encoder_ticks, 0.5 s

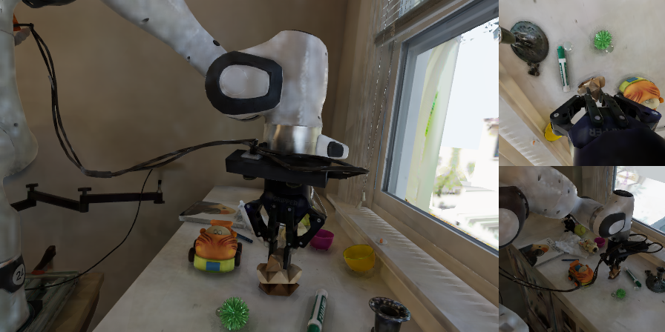R joints 1 -1 -18 -130 0 130 -68, 497 -152 57, 0 -1 -100, -79 62 -1, 21. Camera 329 -562 266, 24 96 -14, 97 -23 8
2057,2039,1847,574,2052,3525,1270,21

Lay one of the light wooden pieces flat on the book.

2058,2019,1847,579,2045,3501,1275,0
